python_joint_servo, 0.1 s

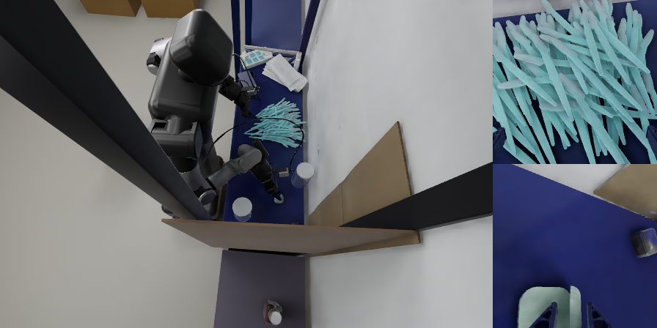R joints -11 -17 39 -105 33 87 -59, 373 -230 41, 62 -41 -67, 5 -83 55, 23. L joints 50 18 -12 -142 10 28 93, 239 217 113, 80 -13 -58, -15 -99 0, 103. Camera 235 -549 1176, -3 39 -92, 100 8 0
right.servo_j([-0.192, -0.293, 0.687, -1.829, 0.574, 1.510, -1.026])
right.gripper.move(0.023)
left.servo_j([0.877, 0.312, -0.217, -2.474, 0.173, 0.489, 1.617])
left.gripper.move(0.103)

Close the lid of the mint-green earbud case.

right.servo_j([-0.143, -0.346, 0.589, -1.990, 0.396, 1.477, -1.054])
right.gripper.move(0.024)
